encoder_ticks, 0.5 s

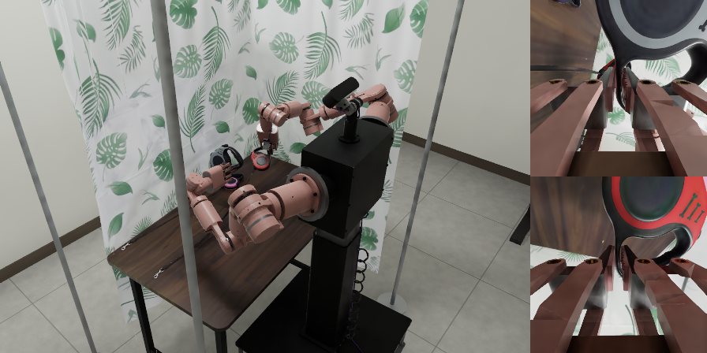R joints -28 100 -153 83 40 -132 154, 418 -233 228, 22 -45 -87, 93 36 4, 7. L joints -117 -112 91 -88 -57 71 -44, 460 -31 232, 11 -97 -20, 29 -17 94, 9. Camera -590 1210 1295, 48 -67 -56, -81 -58 0
1734,3189,310,2993,2501,544,3798,7,720,776,3083,1051,1401,2857,1547,9

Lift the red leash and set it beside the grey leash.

1734,3189,310,2993,2501,544,3798,0,671,750,3148,1135,1482,2767,1232,0
